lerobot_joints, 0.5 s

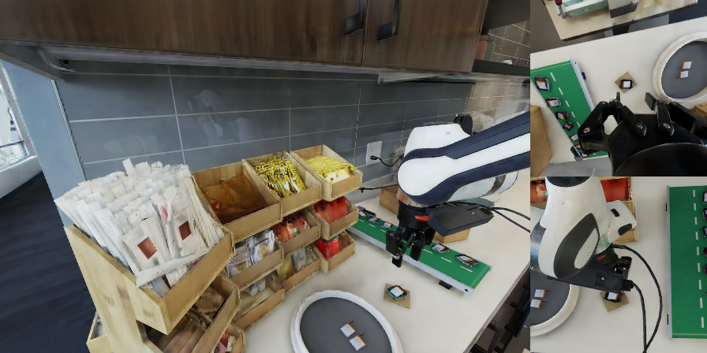R joints -35 -32 28 -155 18 127 -9, 366 -48 131, 0 0 -100, 23 97 0, 60. Camera 167 491 528, 81 -49 -32, -53 -85 -4
{"j1.pos": -34.9, "j2.pos": -32.0, "j3.pos": 27.6, "j4.pos": -155.4, "j5.pos": 18.0, "j6.pos": 126.7, "j7.pos": -9.2, "grip.pos": 68}

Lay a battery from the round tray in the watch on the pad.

{"j1.pos": -35.1, "j2.pos": -31.6, "j3.pos": 27.4, "j4.pos": -154.8, "j5.pos": 17.6, "j6.pos": 126.0, "j7.pos": -9.2, "grip.pos": 69}
